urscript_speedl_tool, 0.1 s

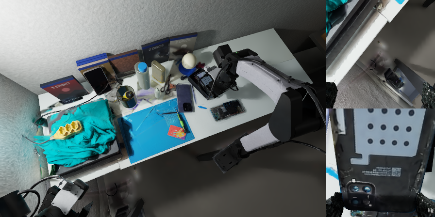R 258 693 324, 3 100 -1, 86 -2 52, 74. L -264 579 -101, 17 94 29, 86 0 -51, 85. Camera 768, 1 94 33, 100 -1 0

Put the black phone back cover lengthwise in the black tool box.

speedl(in_tool([0.001, 0.003, 0.024, 0.04, -0.02, 0.02]), a=5) # right
rq_move(67) # right
speedl(in_tool([0.000, 0.000, 0.000, 0.00, 0.00, 0.00]), a=5) # left
rq_move(24) # left
